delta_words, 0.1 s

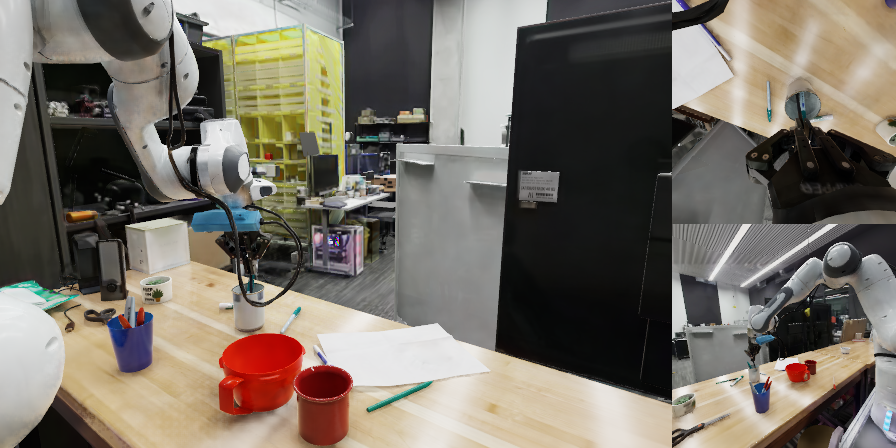R -201 297 914, 10 97 22, -98 5 19, 7. Camera 442, 0 21 98, 100 1 0

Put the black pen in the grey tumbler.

R right 1 close 5
